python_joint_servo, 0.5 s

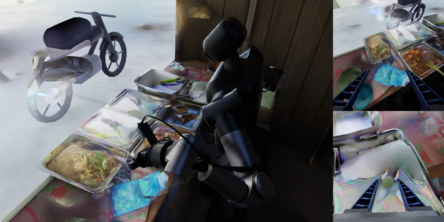R joints 38 -42 -42 -117 117 -57 87, 226 -549 79, 56 -14 -81, -28 -96 -3, 54. L joints 33 41 71 -130 -72 -81 -56, 247 405 290, 75 -32 -57, -42 -91 -4, 101. Camera -99 923 926, 34 -74 -58, -91 -41 0
right.servo_j([0.671, -0.729, -0.729, -2.041, 2.044, -0.998, 1.521])
right.gripper.move(0.054)
left.servo_j([0.584, 0.717, 1.239, -2.272, -1.251, -1.407, -0.972])
left.gripper.move(0.101)

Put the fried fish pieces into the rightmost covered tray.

right.servo_j([0.737, -0.745, -0.808, -2.146, 1.971, -1.055, 1.524])
right.gripper.move(0.055)
